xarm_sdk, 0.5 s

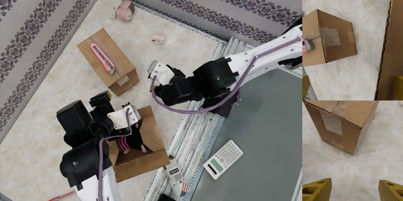R 252 -173 197, 73 -9 -68, -3 -99 11, 52. L 325 -6 230, 15 -56 -81, -70 52 -49, 92. Camera 171 6 767, 11 -17 -98, -89 -46 -2
right.set_servo_cartesian([252.4, -173.3, 197.2, 171.1, -46.6, 5.0])
right.set_gripper_position(472)
left.set_servo_cartesian([324.9, -6.4, 230.3, -149.0, -18.6, -137.3])
left.set_gripper_position(842)

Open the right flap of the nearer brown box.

right.set_servo_cartesian([182.5, -177.8, 183.4, 168.9, -41.6, 13.7])
right.set_gripper_position(590)
left.set_servo_cartesian([337.2, -17.7, 231.6, -146.8, -16.8, -136.3])
left.set_gripper_position(847)
